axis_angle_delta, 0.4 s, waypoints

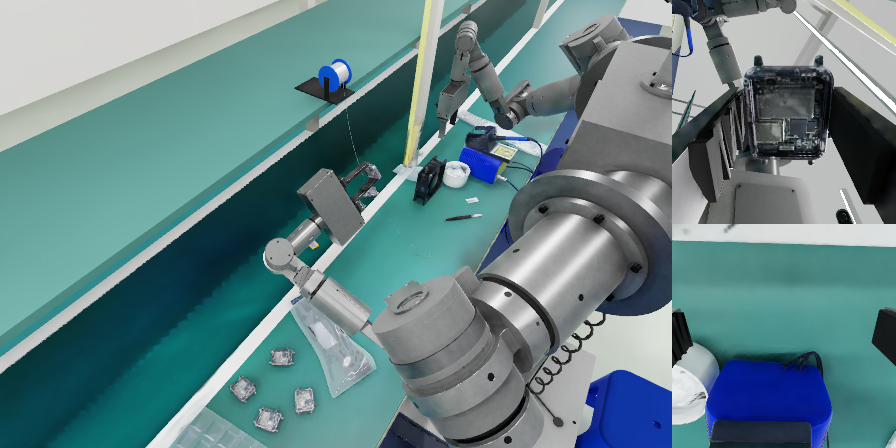R 406 -532 115, -1 -1 -100, 2 -100 1, 96. L 395 54 296, -18 -94 28, 47 16 87, 39. Camera 23 741 904, 39 -59 -71, -83 -56 0

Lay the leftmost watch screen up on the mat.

left position: 0.1 1.0 1.4; rotation: -0.70 0.71 0.12 7.1; gripper: 0.0
